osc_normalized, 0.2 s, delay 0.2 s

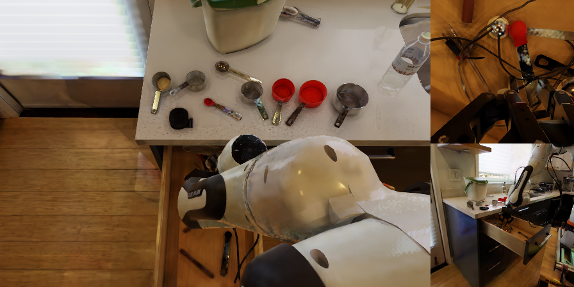R 504 13 -129, 20 8 -98, 88 43 21, 29. Camera 224 104 691, 44 -11 -89, -24 -97 0

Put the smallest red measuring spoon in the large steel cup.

[0.005, -0.002, 0.002, -0.001, 0.003, 0.004, 0.32]
